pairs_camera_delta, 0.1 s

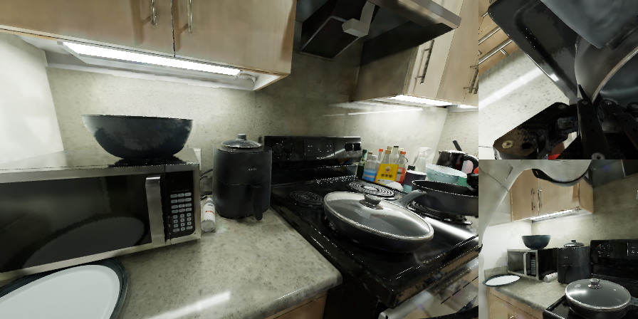R 946 137 612, -7 81 58, -96 -20 17, 6. Camera 331, 3 -98 -21

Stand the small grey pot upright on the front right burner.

position x=-6 y=+4 z=+1 rotation rx=+1.9 ry=-0.4 rz=+0.4 grip=-6
